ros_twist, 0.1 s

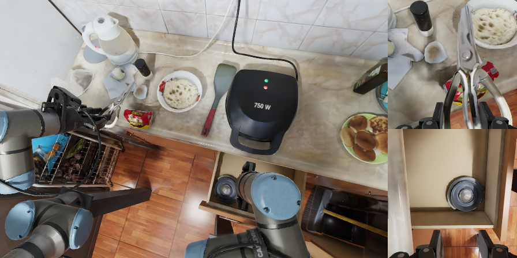R 295 -328 150, 0 7 -100, -100 0 0, 48. L 408 196 224, 47 -16 -87, -33 -94 0, 44. Camera 294 -250 814, 22 18 -96, 25 -96 -13

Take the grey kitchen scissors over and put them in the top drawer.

right_twist: {linear: {x: 0.000, y: 0.000, z: 0.000}, angular: {x: 0.00, y: 0.00, z: 0.00}}
right_gripper: {position: 0.048}
left_twist: {linear: {x: 0.063, y: -0.449, z: -0.051}, angular: {x: 0.00, y: -0.01, z: -1.29}}
left_gripper: {position: 0.004}
